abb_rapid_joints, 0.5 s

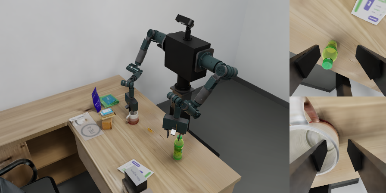R joints -64 87 52 -85 14 108 43, 405 -162 74, -2 -11 -99, -10 -99 11, 37. L joints -112 -104 93 -114 15 134 -33, 428 403 240, 3 -3 -100, 59 -81 4, 66. Camera 1261 1296 1383, -46 -68 -56, -83 56 0
T_ROB_R: MoveAbsJ [-63.7,87.0,51.6,-84.5,14.2,107.9,43.2], vmax, fine, tool0;
T_ROB_R: g_MoveTo 37.4;
T_ROB_L: MoveAbsJ [-111.8,-104.5,93.0,-114.2,15.1,134.3,-33.3], vmax, fine, tool0;
T_ROB_L: g_MoveTo 66.0;

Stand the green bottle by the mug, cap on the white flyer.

T_ROB_R: MoveAbsJ [-61.5,87.2,52.6,-88.7,15.4,114.0,43.6], vmax, fine, tool0;
T_ROB_R: g_MoveTo 37.7;
T_ROB_L: MoveAbsJ [-107.0,-100.3,101.9,-123.0,9.1,144.5,-10.0], vmax, fine, tool0;
T_ROB_L: g_MoveTo 64.2;
